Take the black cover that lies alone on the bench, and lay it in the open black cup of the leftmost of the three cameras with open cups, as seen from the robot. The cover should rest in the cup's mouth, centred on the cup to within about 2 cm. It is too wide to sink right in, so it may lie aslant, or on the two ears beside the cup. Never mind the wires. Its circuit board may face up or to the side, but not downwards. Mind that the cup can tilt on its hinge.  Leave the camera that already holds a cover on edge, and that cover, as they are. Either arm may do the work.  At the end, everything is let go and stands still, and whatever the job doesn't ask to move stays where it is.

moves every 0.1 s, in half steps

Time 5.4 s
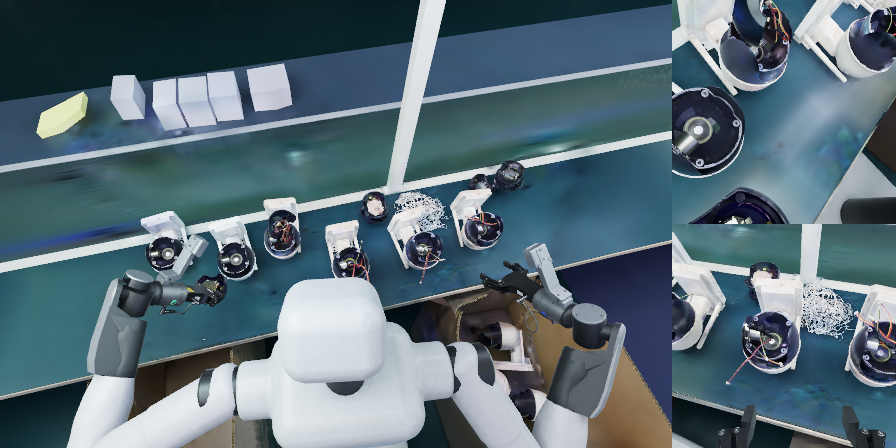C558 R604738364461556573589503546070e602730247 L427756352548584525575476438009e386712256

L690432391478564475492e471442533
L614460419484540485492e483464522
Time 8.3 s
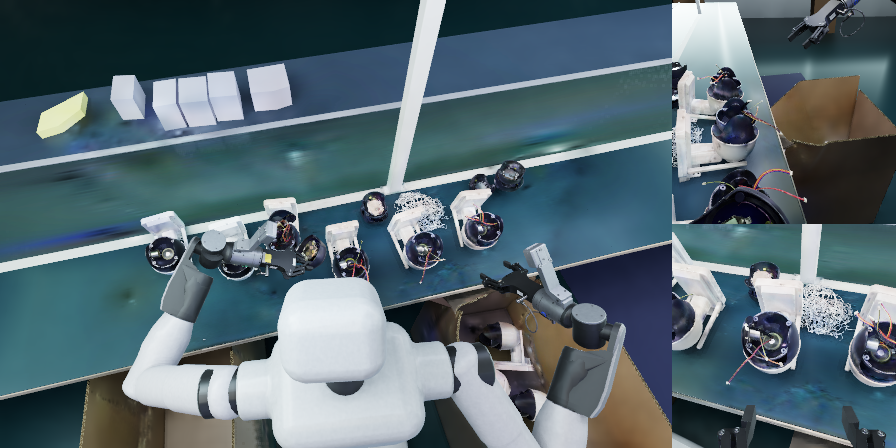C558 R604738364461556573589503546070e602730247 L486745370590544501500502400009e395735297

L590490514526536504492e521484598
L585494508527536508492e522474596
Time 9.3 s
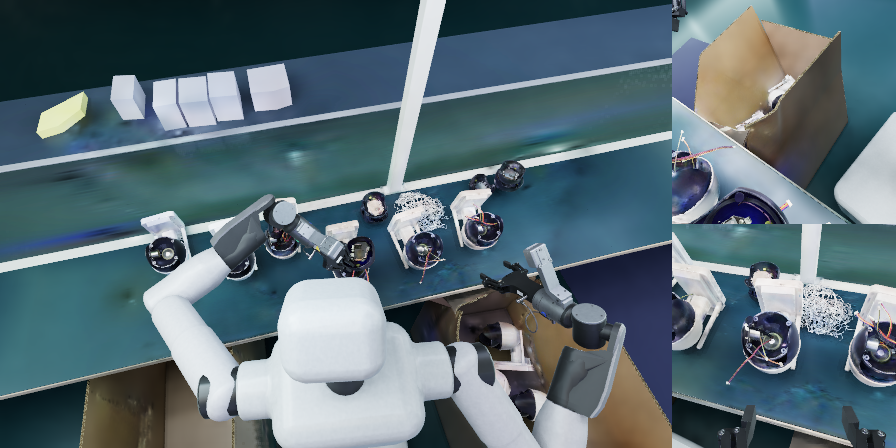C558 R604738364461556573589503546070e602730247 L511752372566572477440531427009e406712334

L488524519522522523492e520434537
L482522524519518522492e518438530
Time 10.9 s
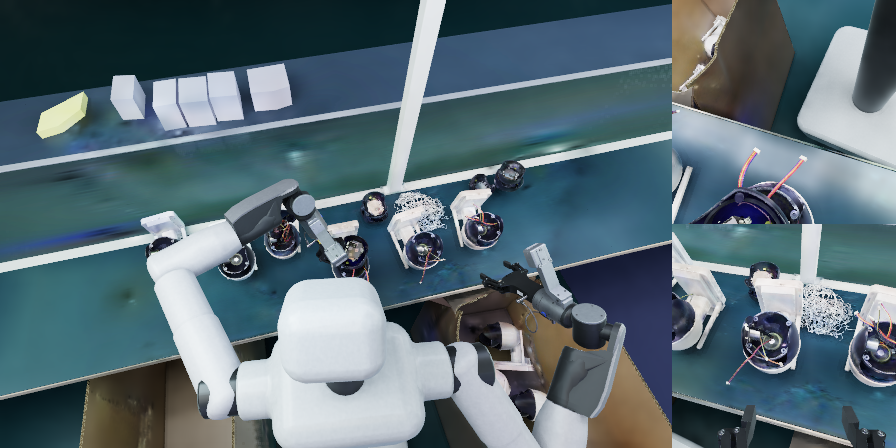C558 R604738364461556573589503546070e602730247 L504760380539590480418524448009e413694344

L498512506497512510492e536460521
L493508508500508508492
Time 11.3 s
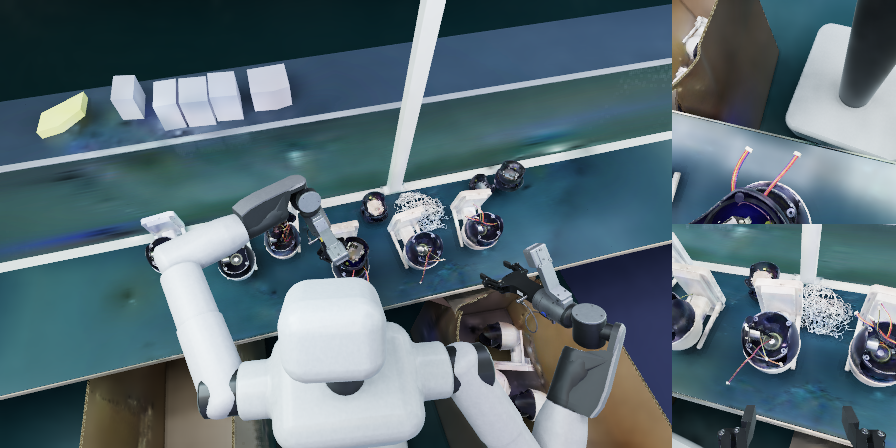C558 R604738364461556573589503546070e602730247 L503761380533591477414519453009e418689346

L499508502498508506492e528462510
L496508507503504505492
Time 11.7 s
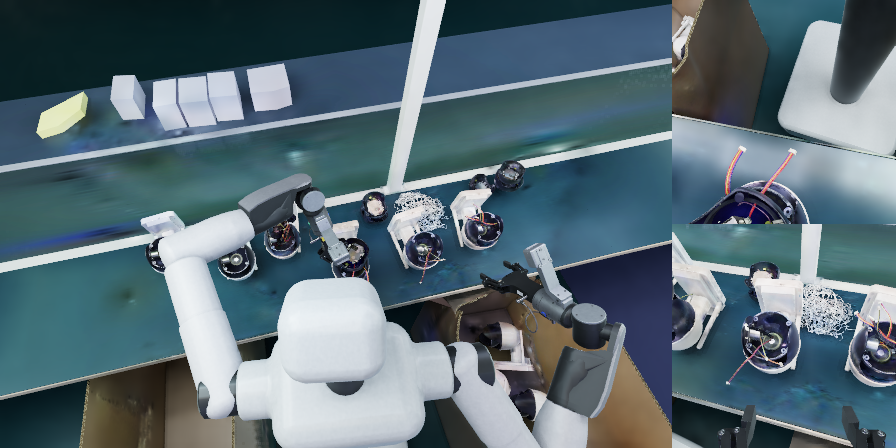C558 R604738364461556573589503546070e602730247 L503763381529592475411517457009e422684348

L500508500e516468503
L500506500e514468502
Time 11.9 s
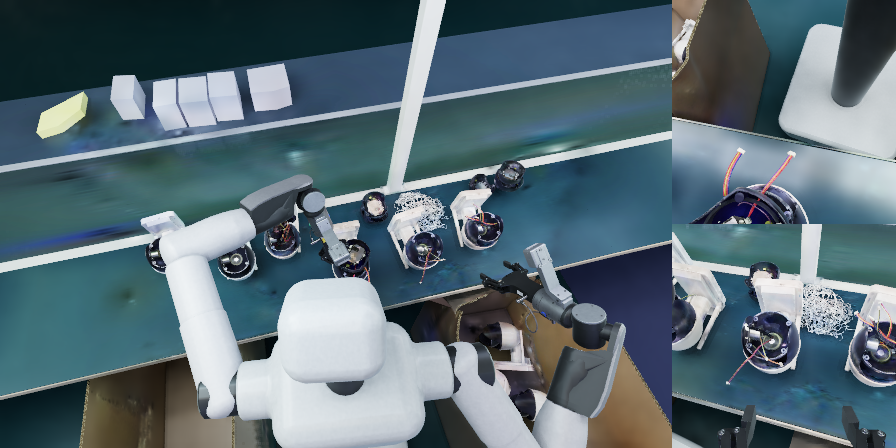C558 R604738364461556573589503546070e602730247 L504764380530592474411516457009e423682348

L494502505
L497500503
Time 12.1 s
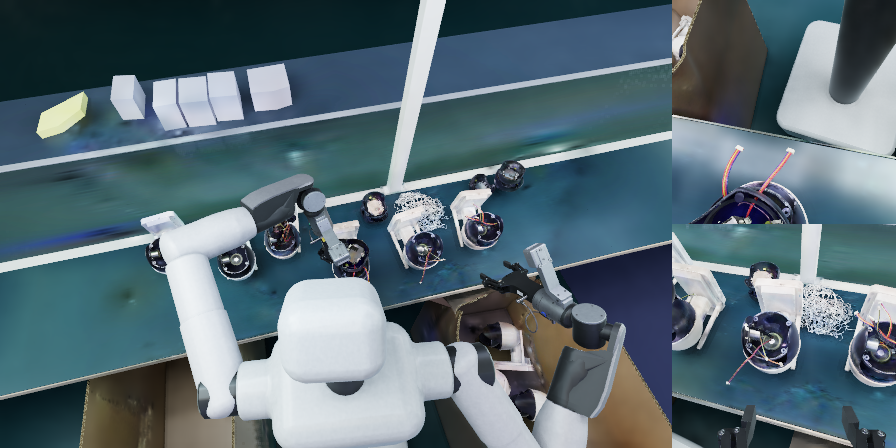C558 R604738364461556573589503546070e602730247 L503764381529592475411516457009e424680348

hold
hold
L500500500500500500514
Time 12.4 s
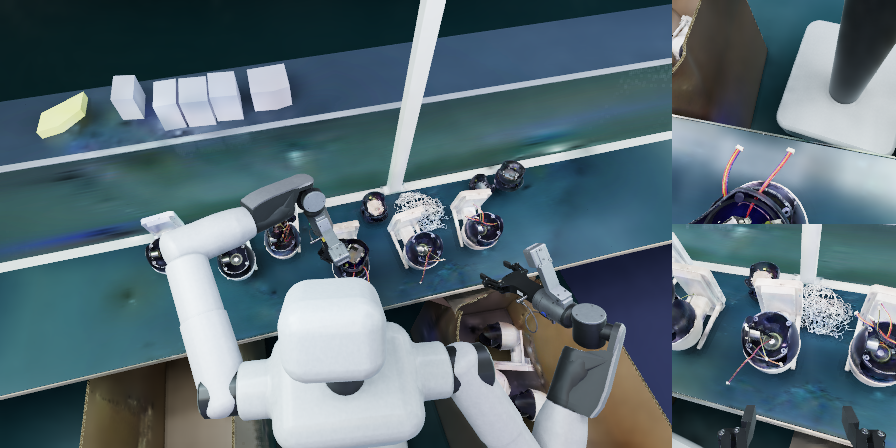C558 R604738364461556573589503546070e602730247 L503764381529592475411516457009e424680348

L500500500500500500514
L500500500500500500512
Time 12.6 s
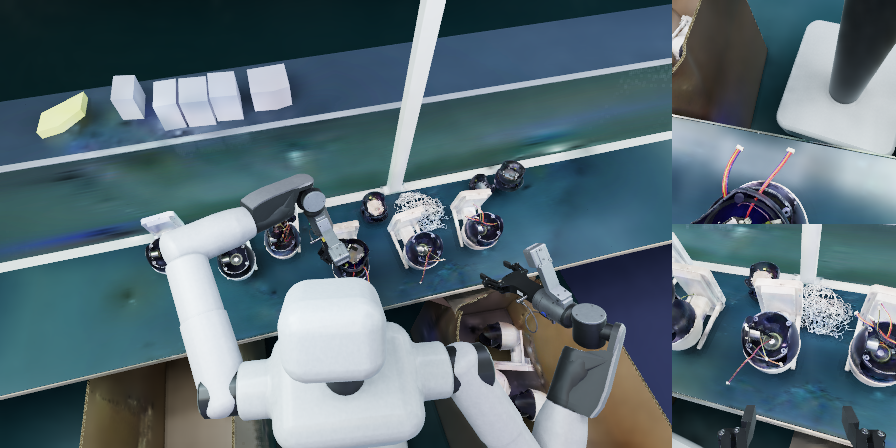C558 R604738364461556573589503546070e602730247 L503764381529592475411516457020e424680348

hold
hold
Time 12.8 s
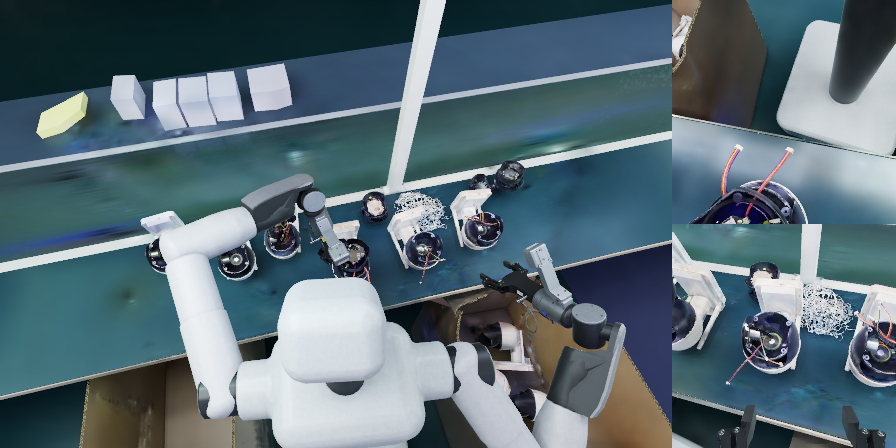C558 R604738364461556573589503546070e602730247 L503764381529592475411516457021e424680348

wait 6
L496502499
L495500496
L493500496
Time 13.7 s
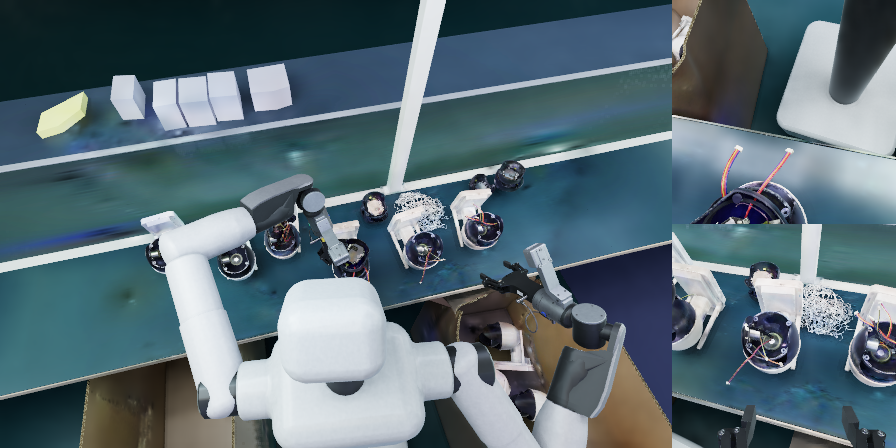C558 R604738364461556573589503546070e602730247 L503764381529592475411516457021e424680348

L492498498e506468495
L492490500e510458495
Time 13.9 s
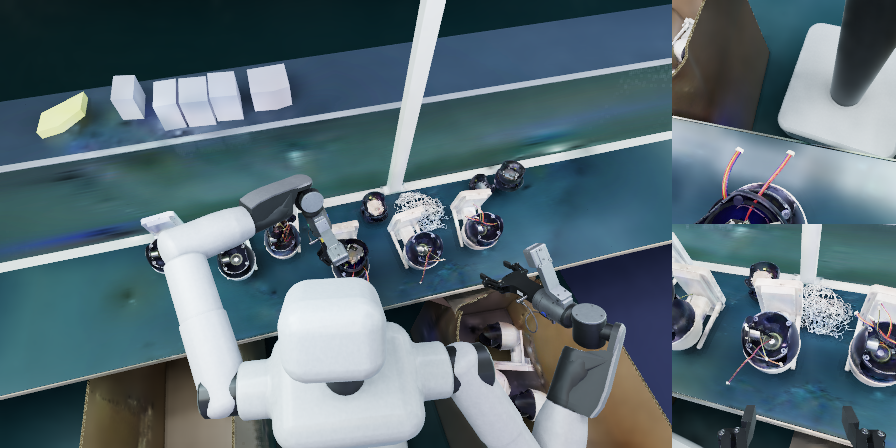C558 R604738364461556573589503546070e602730247 L503764380530592474412517456021e424678348

L489484503
L493478504
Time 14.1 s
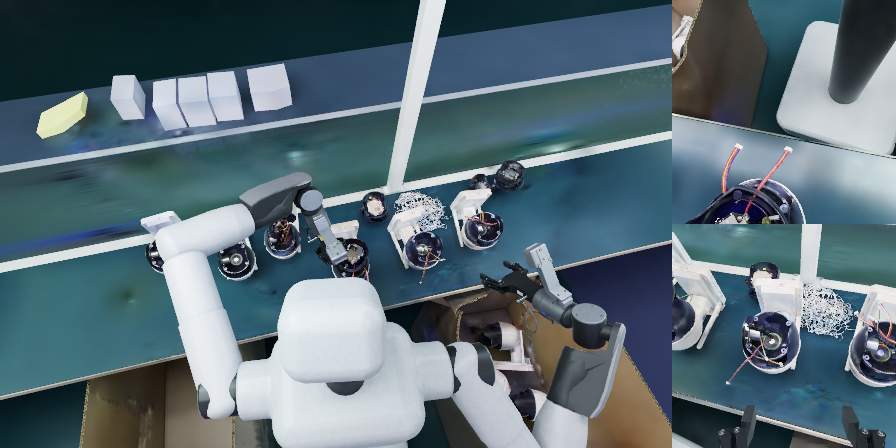C558 R604738364461556573589503546070e602730247 L502762381529592475411516457021e425675347

L493476502
L492468506e507462492
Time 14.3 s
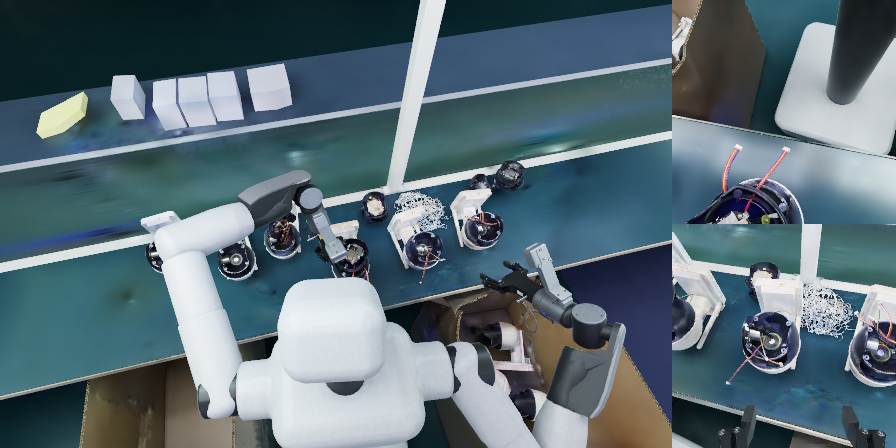C558 R604738364461556573589503546070e602730247 L501760381529592474411516457021e425673347

L491462508e509454490
L486460513503500503540
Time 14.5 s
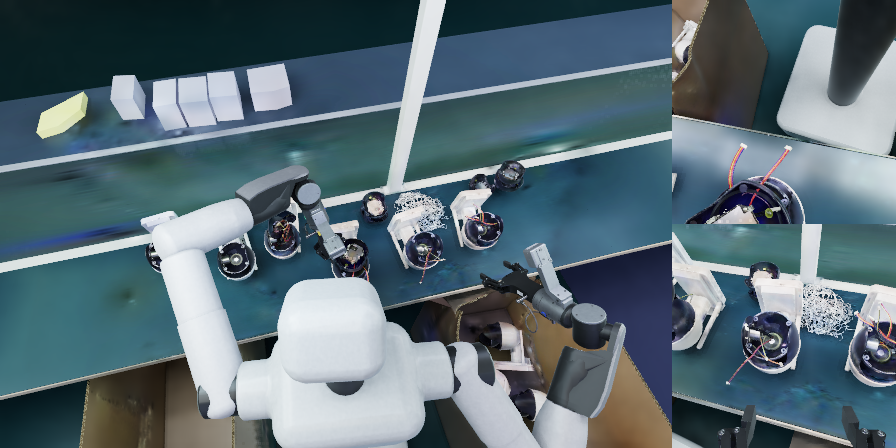C558 R604738364461556573589503546070e602730247 L500756381529592474411516457027e426669346

L487460509502500501540
L491460508500500500537
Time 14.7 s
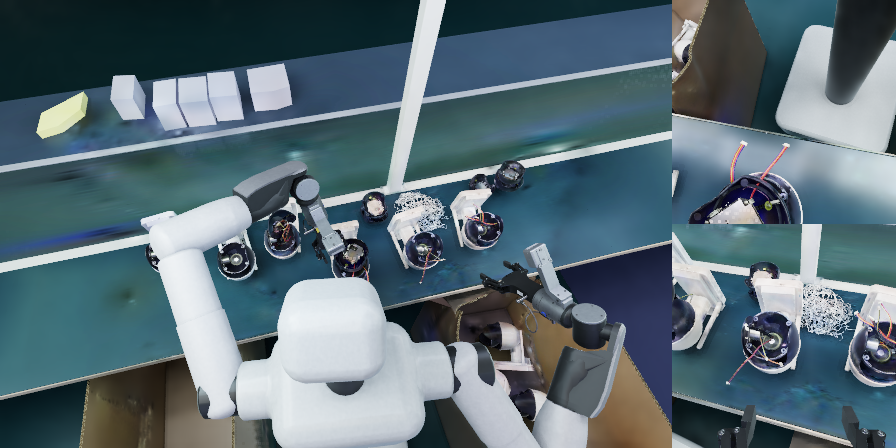C558 R604738364461556573589503546070e602730247 L499752382529592474411516457057e426666345

L491460510500500500518e512462489
L496476507502500501508e515466492
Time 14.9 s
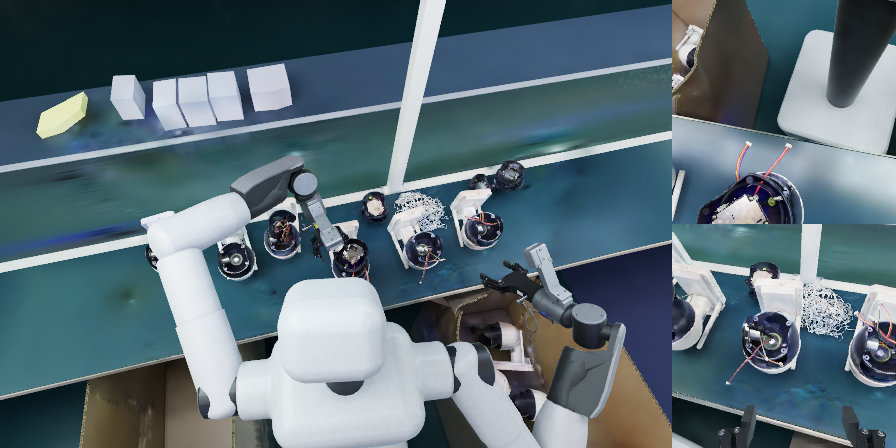C558 R604738364461556573589503546070e602730247 L499748383529592474411516457069e426664344

L494492507
hold
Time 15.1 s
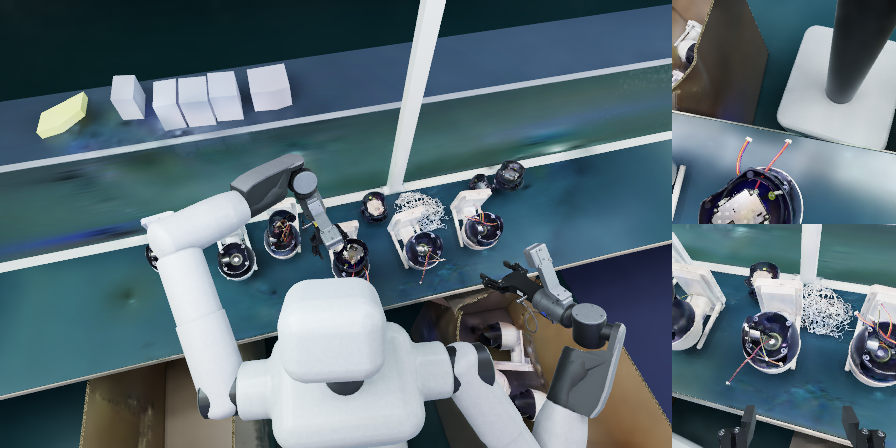C558 R604738364461556573589503546070e602730247 L499748383529592475411516457070e427662344

hold
hold
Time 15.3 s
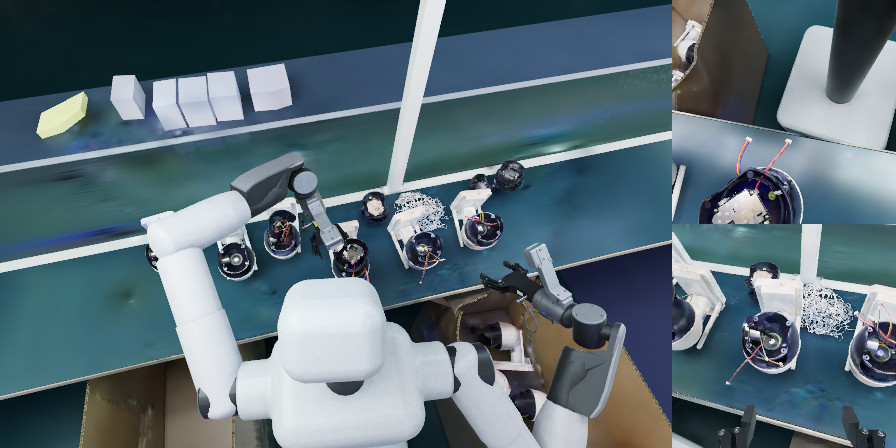C558 R604738364461556573589503546070e602730247 L499748383529592475411516457070e427662344

hold
hold
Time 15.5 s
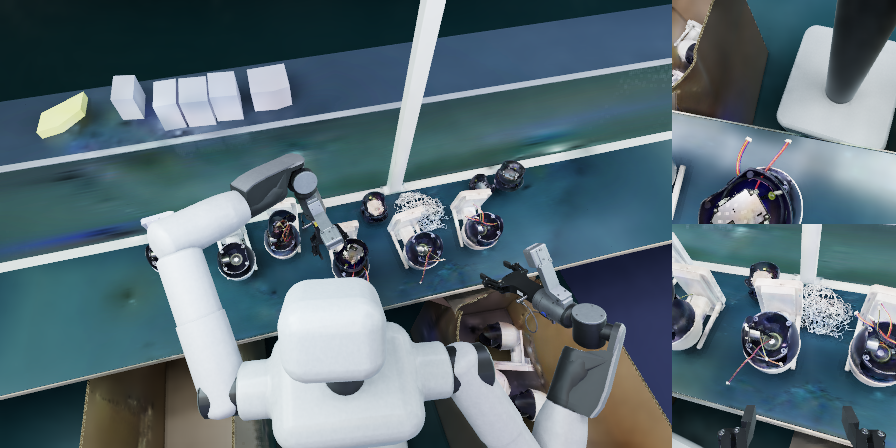C558 R604738364461556573589503546070e602730247 L499748383529592475411516457070e427662344

hold
hold
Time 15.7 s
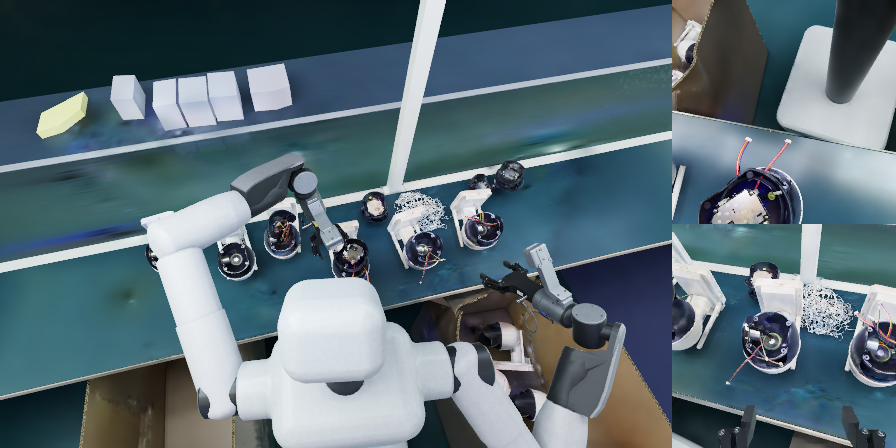C558 R604738364461556573589503546070e602730247 L499748383529592475411516457070e427662344

hold
hold
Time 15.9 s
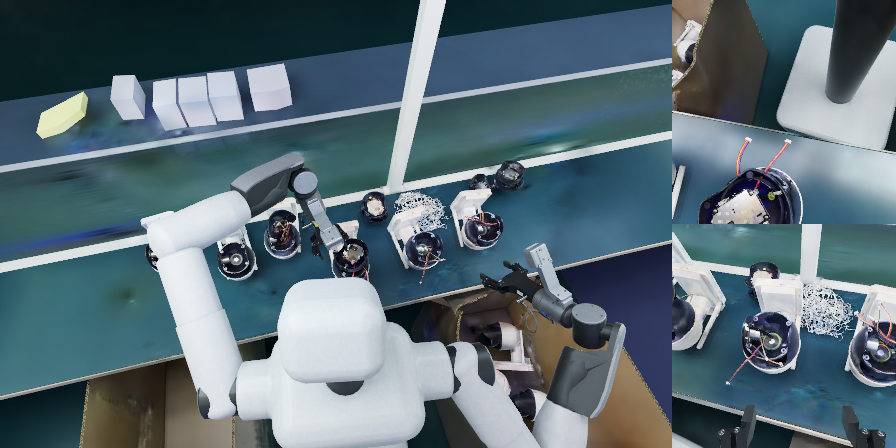C558 R604738364461556573589503546070e602730247 L499748383529593475411516457070e427662344

hold
hold
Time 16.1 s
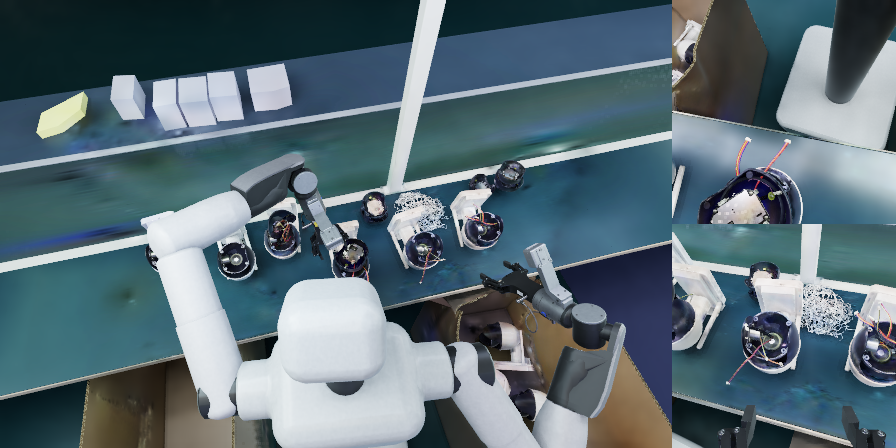C558 R604738364461556573589503546070e602730247 L499748383529593475411516457070e427662344

hold
hold
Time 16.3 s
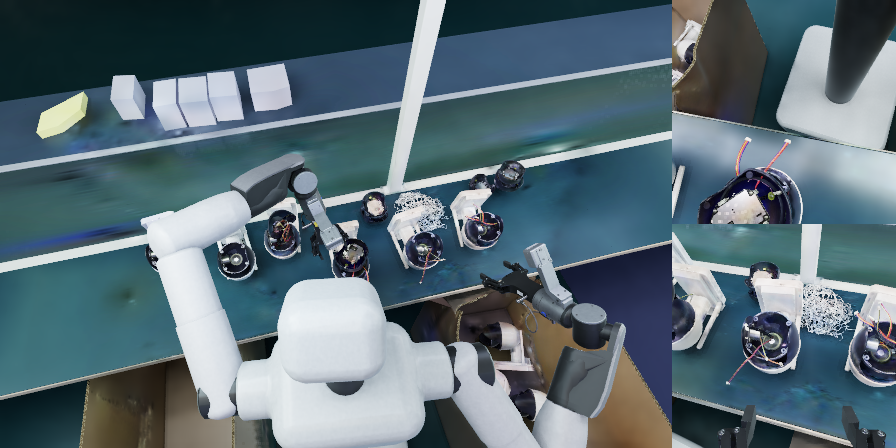C558 R604738364461556573589503546070e602730247 L499748383529593475411516457070e427662344

done
